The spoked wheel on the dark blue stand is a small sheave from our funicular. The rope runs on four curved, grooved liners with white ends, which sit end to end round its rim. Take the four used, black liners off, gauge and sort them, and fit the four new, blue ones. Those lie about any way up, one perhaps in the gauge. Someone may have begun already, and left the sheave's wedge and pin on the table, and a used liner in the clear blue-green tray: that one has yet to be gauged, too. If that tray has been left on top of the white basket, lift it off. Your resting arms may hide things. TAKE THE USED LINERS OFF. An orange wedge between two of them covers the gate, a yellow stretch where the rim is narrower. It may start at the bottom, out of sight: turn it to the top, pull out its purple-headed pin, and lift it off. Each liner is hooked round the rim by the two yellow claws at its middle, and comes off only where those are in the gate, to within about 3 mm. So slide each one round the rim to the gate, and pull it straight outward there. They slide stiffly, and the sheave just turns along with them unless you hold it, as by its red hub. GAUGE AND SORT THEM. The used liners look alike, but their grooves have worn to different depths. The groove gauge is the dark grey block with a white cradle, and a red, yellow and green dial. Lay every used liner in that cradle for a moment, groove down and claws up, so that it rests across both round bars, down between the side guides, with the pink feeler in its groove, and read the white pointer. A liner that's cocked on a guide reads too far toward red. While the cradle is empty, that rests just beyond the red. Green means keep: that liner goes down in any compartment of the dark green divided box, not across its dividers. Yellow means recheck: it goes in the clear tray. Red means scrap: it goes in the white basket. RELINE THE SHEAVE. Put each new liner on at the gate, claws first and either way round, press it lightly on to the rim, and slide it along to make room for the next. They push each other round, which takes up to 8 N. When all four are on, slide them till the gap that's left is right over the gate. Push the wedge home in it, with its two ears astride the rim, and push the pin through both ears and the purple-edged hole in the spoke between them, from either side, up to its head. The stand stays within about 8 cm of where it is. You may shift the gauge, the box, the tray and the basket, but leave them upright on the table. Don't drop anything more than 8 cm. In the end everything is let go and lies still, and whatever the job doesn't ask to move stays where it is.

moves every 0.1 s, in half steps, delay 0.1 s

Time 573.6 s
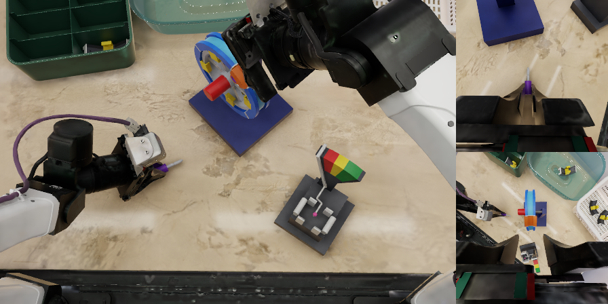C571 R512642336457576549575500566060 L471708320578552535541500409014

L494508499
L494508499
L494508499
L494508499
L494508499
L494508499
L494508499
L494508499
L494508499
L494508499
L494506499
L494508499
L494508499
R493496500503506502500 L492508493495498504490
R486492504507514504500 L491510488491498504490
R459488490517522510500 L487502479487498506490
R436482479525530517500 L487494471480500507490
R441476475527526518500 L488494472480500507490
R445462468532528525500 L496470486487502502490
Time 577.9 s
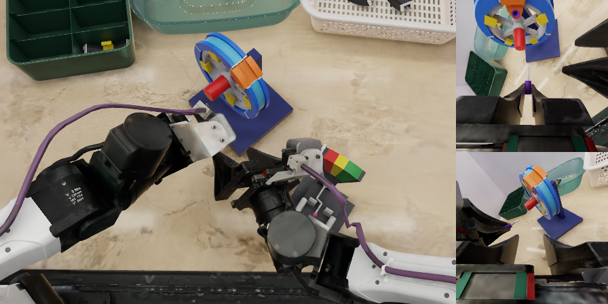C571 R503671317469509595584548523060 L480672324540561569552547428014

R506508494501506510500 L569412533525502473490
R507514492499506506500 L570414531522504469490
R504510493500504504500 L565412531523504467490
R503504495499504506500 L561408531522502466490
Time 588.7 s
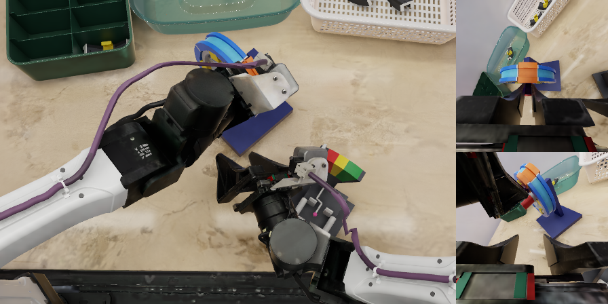C571 R504674316472508596583552520060 L503662340547547575557549434014

L450504455
L446506453499500502490
L446508453
L446510453
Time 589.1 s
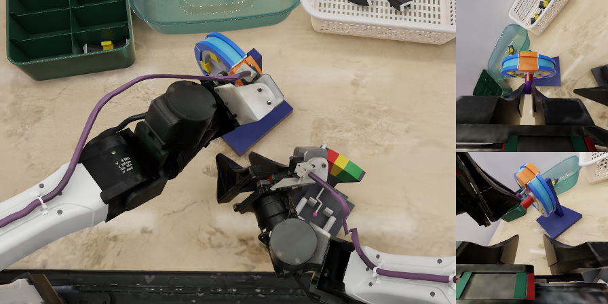C571 R504674316472508596583552520060 L498661336548545575557549434014

L458516462496498507490
L464520463496500507490
L466526462495502509490
L468532463494502510490
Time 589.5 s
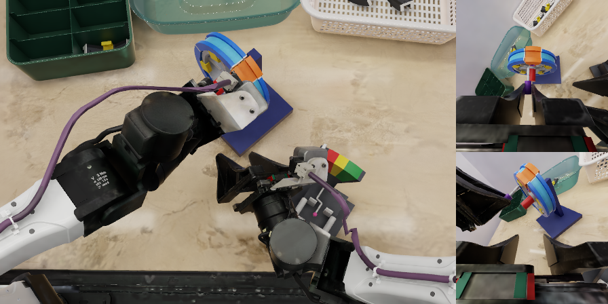C571 R504674316472508596583552520060 L494657333549542576559549435014

L476528474496502507490
L485528487497502505490
L487534490496502507490
L491534495496502507490
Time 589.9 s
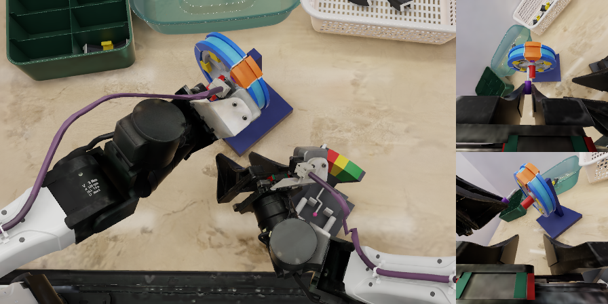C571 R504674316472508596583552520060 L492658331549542576559549435014

L494534499496502507490
L495538501494500506490
L493540500493500508490
L489536498494500506490
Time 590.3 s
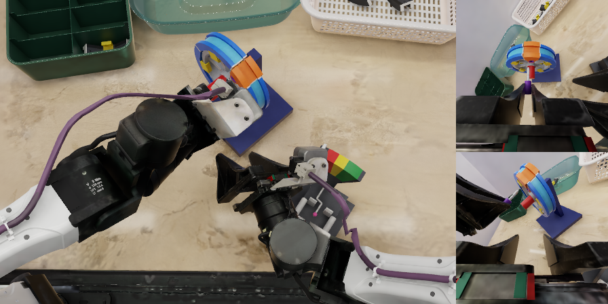C571 R504674316472508596583552520060 L493659332549543576558549435014

L489530496496500507490
L489526496497500505490
L488528493496500507490
L488530493494500506490
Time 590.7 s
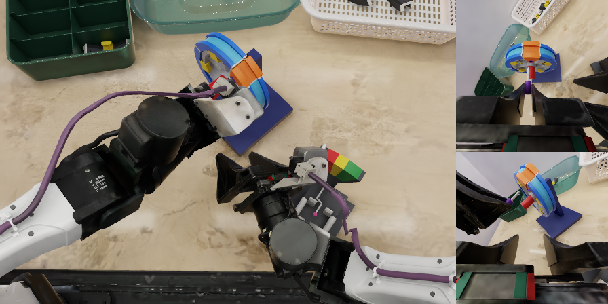C571 R504674316472508596583552520060 L493660332549543576558549435014

L488530493494500506490
L488530493494500506490
L488528493496500507490
L492520493
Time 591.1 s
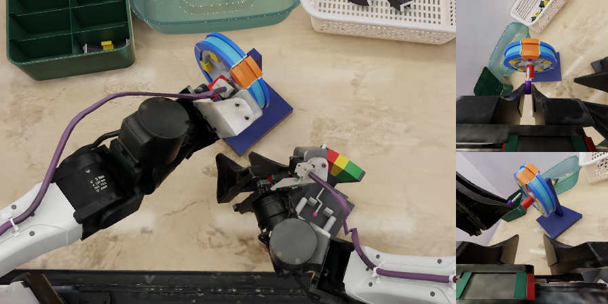C571 R504674316472508596583552520060 L492662332549544575557549434014

L495508497
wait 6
L499498497
L502498497
L505496499
L512492500
L517488503
L520486505
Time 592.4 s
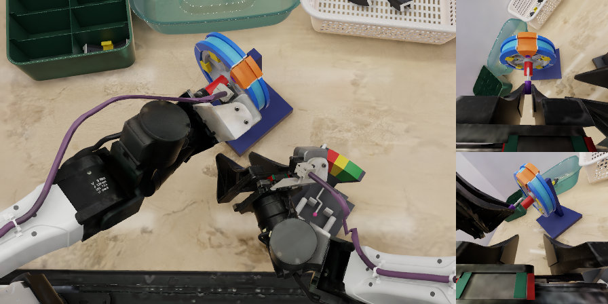C571 R504674316472508596583552520060 L492664332548546575556550434014

L521482508
L519482507
L516482505
L512484503
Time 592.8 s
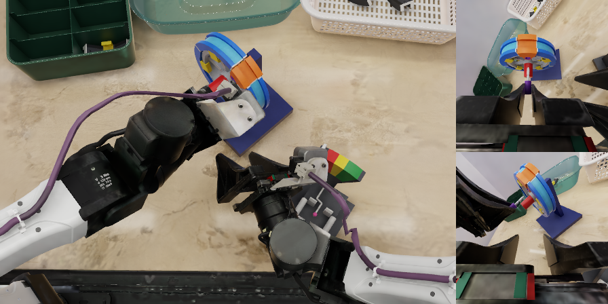C571 R504674316472508596583552520060 L493663332548546575556550433014

L512486503
L512486503
L512486503
L512486503
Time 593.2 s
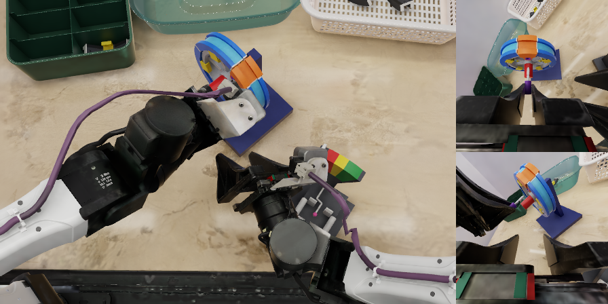C571 R504674316472508596583552520060 L493663333548546575556550433014

L507492500
hold
hold
hold
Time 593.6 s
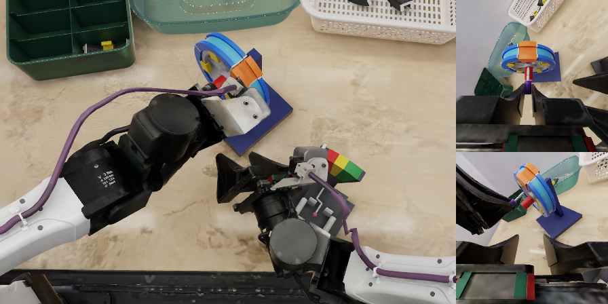C571 R504674316472508596583552520060 L494661333548545575556550434014

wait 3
L502500501
hold
L506500506
L509500508
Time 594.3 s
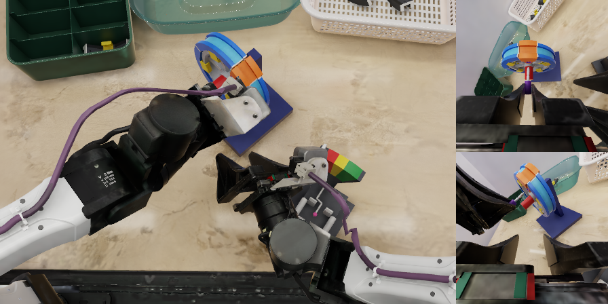C571 R504674316472508596583552520060 L494662333548546575556550434014

L510498510
L510498510
L507494508
L505492507
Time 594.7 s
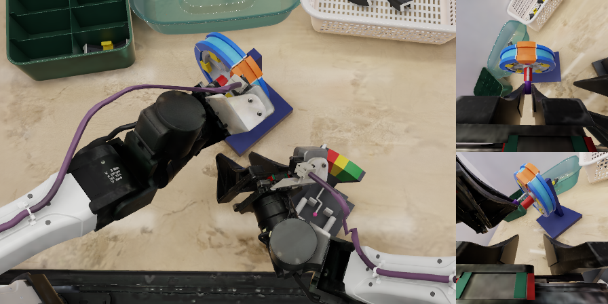C571 R504674316472508596583552520060 L495663334547547575556550433014

L503490506
L501490505
L502492504
L502494504
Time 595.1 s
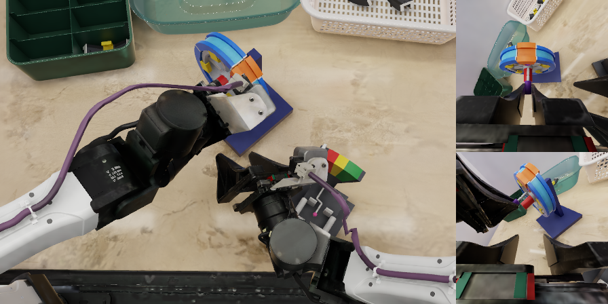C571 R504674316472508596583552520060 L496662334547547575556550434014

L502494504
L502494504
L502494504
L503494502
L503494502
L503496502
L504496500
L502498501
hold
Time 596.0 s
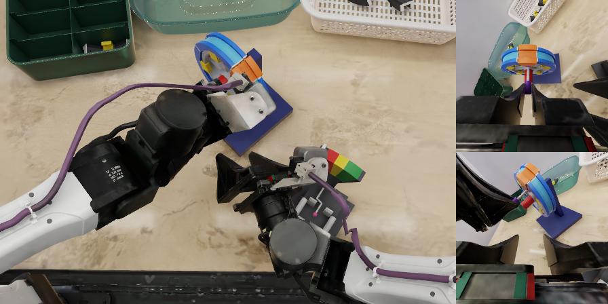C571 R504674316472508596583552520060 L496662334548546575556550434014

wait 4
L499502502
L502502504
L505502507
L508500509
L510498510
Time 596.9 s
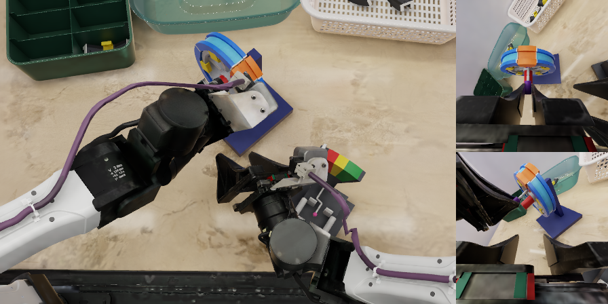C571 R504674316472508596583552520060 L497662335548546575556550434014

L507496511
L505498507
L501500505
hold
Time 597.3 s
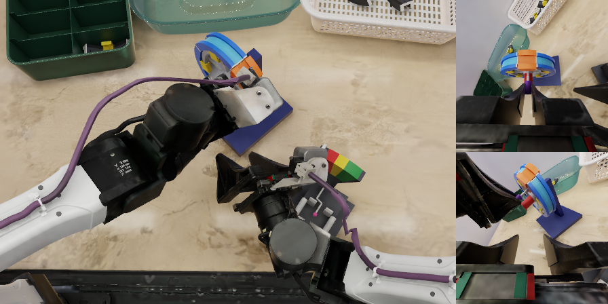C571 R504674316472508596583552520060 L498662336548546575556550434014

hold
hold
hold
hold
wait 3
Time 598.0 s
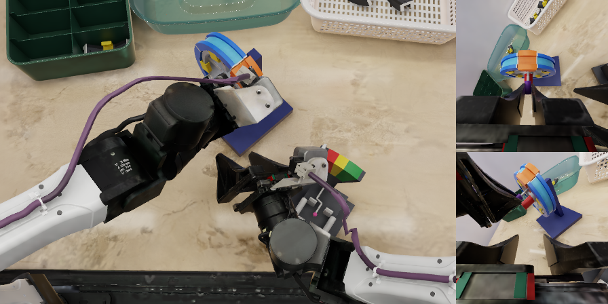C571 R504674316472508596583552520060 L498662336548546575556549434014

L501500503
L502500504
L508498507
L513500510
L515500513
L515500513
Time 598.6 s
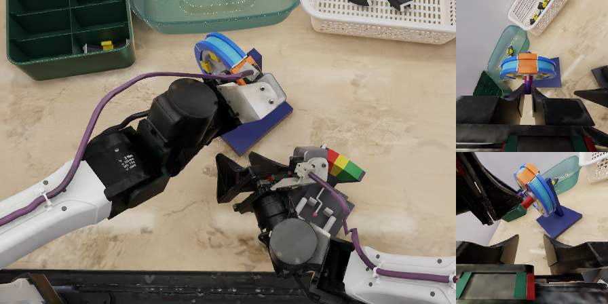C571 R504674316472508596583552520060 L500662337548546575556549434014

L514500512
L514500512
L512500511
L510500510
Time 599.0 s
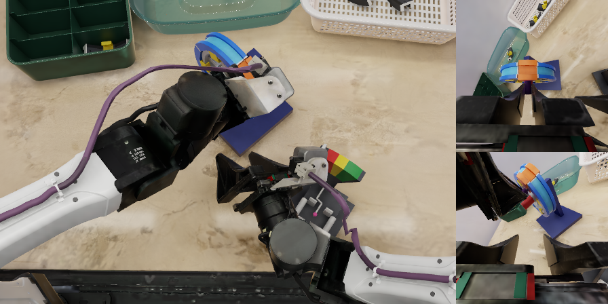C571 R504674316472508596583552520060 L502662339548546574556549433014

L507500508
L505500507
L505500507
L505500507
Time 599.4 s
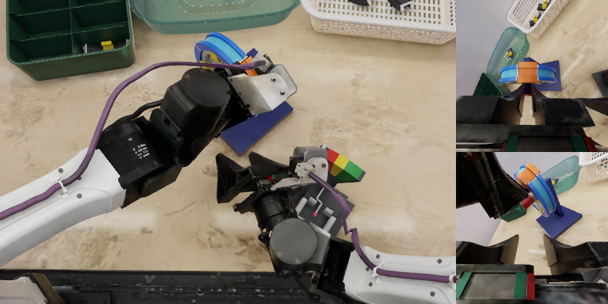C571 R504674316472508596583552520060 L503662340548546574556549433014

L506500506
L506500506
L505500507
L505500507
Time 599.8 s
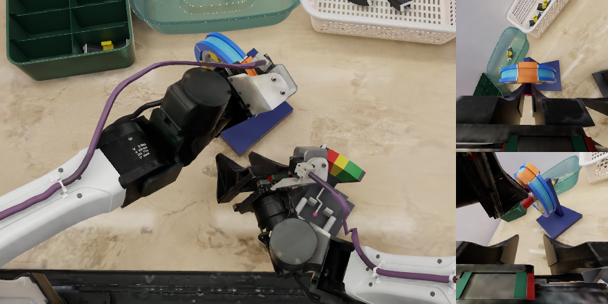C571 R504674316472508596583552520060 L503662340548547574556549433014

L505500507
L506500506
L505500507
L506500506
L506500506
L506500506
L505500507
L504502505
L502502501
L493502492
L485504482
L472504472
L462504462500500500490
L451506453
L449506452
L448508449497500505490
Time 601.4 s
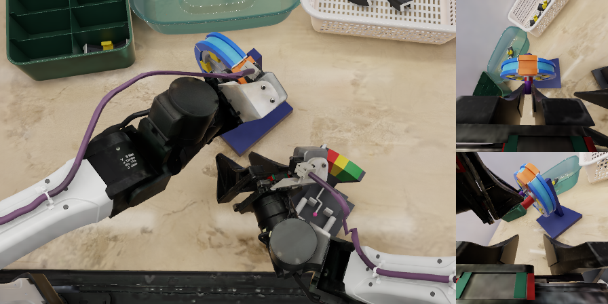C571 R504674316472508596583552520060 L499661337549545575556549434014

L448510449496500507490
L460516458495500509490
L460520461496498507490
L463526465496498507490
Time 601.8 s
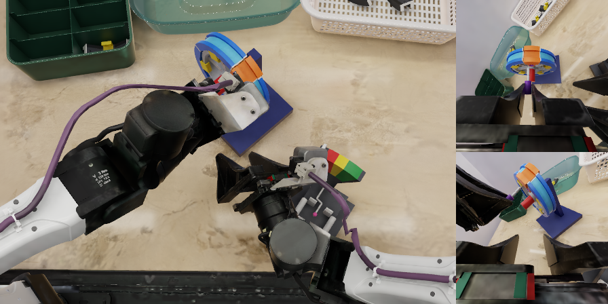C571 R504674316472508596583552520060 L494658333550543575557549434014

L464530466495498509490
L475526479496498507490
L485524489497498505490
L487528490497498505490
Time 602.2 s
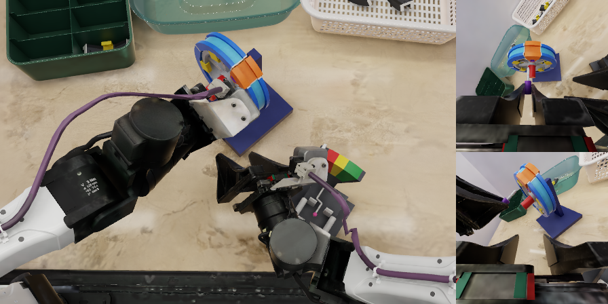C571 R504674316472508596583552520060 L492658331550542576557549435014

L490532494496498507490
L495536497496498507490
L497538501496498507490
L496536500496498507490
L492530498496498507490
